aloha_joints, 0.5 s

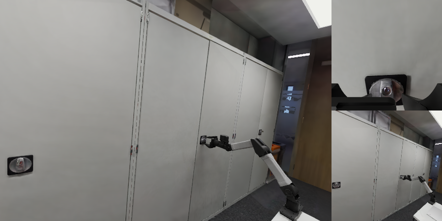R joints -2 134 105 27 -1 92, 691 30 241, 100 0 -3, -3 3 -100, 62. Camera -200 1147 619, 82 -56 -8, -56 -82 10
[-0.027, 2.338, 1.836, 0.470, -0.025, 1.604, 0.84]

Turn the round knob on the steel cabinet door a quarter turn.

[-0.027, 2.338, 1.839, 0.468, -0.025, 1.604, 0.13]
